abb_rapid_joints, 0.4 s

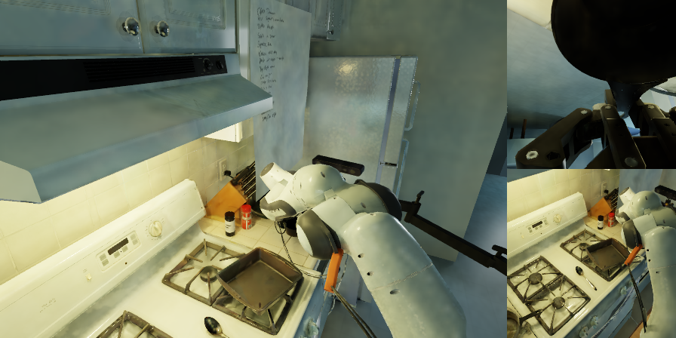R joints -32 52 -23 -70 -25 116 107, 413 -648 103, -47 -43 -77, 64 -77 4, 19. Camera 175 351 763, 43 -81 -39, -88 -47 0
MoveAbsJ [-31.6,51.6,-22.7,-69.8,-24.9,115.7,107.2], vmax, fine, tool0;
g_MoveTo 19.2;

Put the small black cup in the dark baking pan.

MoveAbsJ [-29.5,46.6,-22.9,-74.7,-25.3,113.0,106.4], vmax, fine, tool0;
g_MoveTo 0.0;
